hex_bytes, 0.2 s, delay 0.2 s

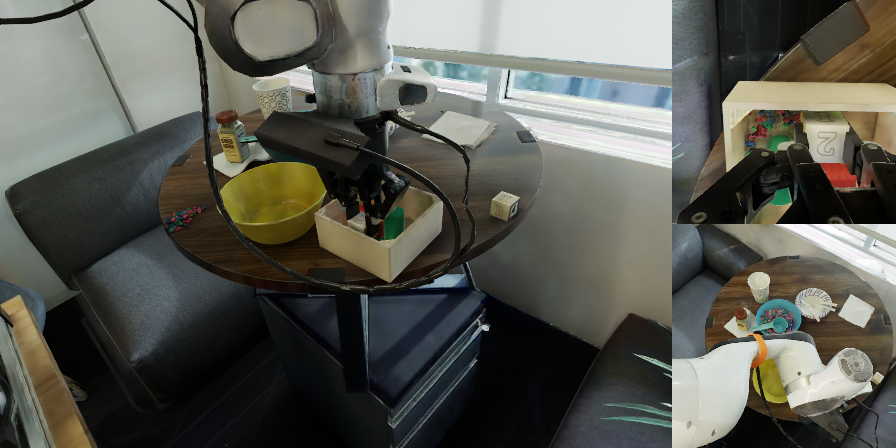R -2 333 431, -2 100 0, -75 -1 66, 30. Camera 386, -7 61 79, 99 12 0

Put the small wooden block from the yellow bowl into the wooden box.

8008087F880C7FC811840
